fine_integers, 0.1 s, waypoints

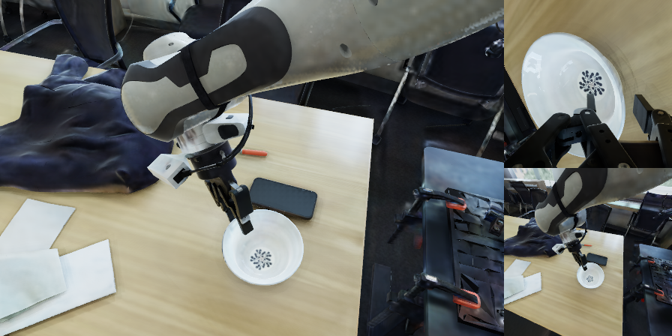R 560 100 57, -46 33 -82, 67 -48 -57, 44. Camera 444 392 578, 20 -63 -75, -95 -30 0
55999,9979,5651,-22908,-11809,3644,4419

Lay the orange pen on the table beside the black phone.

57100,8697,8764,-22877,-11876,3737,4386
